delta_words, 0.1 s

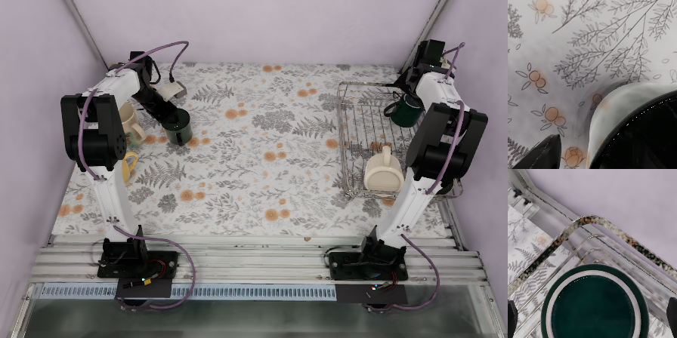R 521 698 673, 50 72 47, 62 8 -78, 92. L -259 782 647, 27 93 25, 71 -2 -71, 44. Camera 846, 1 87 50, 100 -1 0

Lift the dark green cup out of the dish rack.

R left 3 down 20 away 2 tipnear 2 tipleft 1 open 1 L right 2 down 4 near 6 tipnear 2 cw 1 open 2
